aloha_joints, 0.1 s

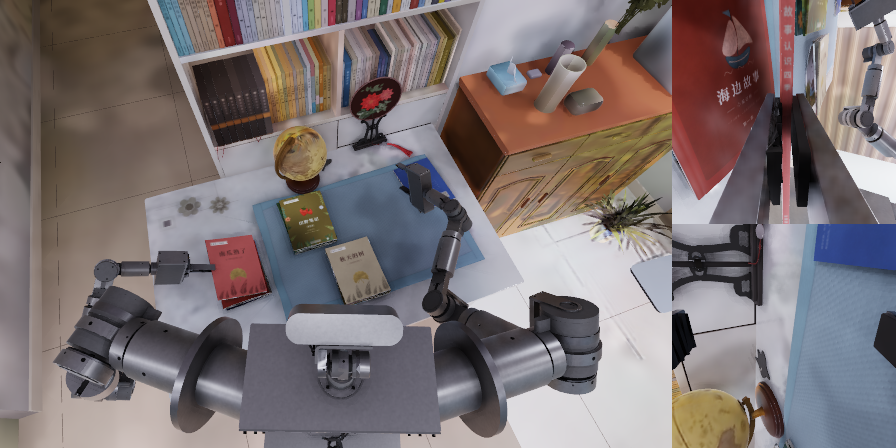R joints 129 -99 -45 -69 12 56 25, 732 -246 101, 75 42 -51, -44 -26 -86, 96. L joints 99 62 -109 -112 -83 81 -28, 330 419 121, 19 -89 -41, 10 -40 91, 5. Camera -146 24 1358, 47 -1 -88, 1 -100 2
[1.729, 1.085, -1.909, -1.954, -1.446, 1.412, -0.488, 0.05, 2.253, -1.734, -0.793, -1.206, 0.204, 0.982, 0.436, 1.00]

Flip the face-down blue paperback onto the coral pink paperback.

[1.729, 1.085, -1.909, -1.954, -1.446, 1.412, -0.487, 0.00, 2.258, -1.731, -0.790, -1.201, 0.200, 0.982, 0.440, 1.00]
